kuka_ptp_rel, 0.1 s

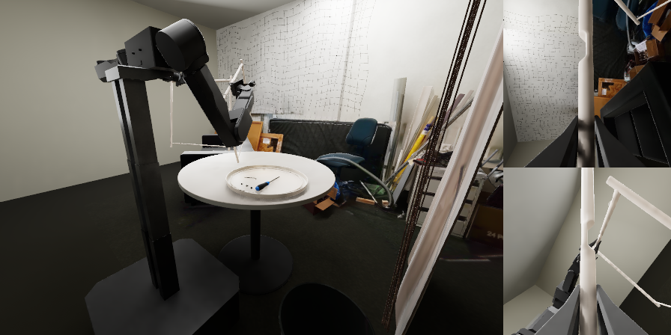R joints -33 1 20 -95 -106 -2 52, 454 58 516, 13 93 34, 48 24 -85, 16. L joints 105 -95 -99 103 6 -15 -5, 451 496 570, 98 -9 -16, -17 -8 -98, 16. Camera -384 -854 409, 71 63 -31, 67 -75 0

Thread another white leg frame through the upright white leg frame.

R: PTP_REL {A1 0.05, A2 0.04, A3 0.00, A4 -0.06, A5 0.03, A6 0.00, A7 -0.02}
R: GRIP(0.0)
L: GRIP(0.0)
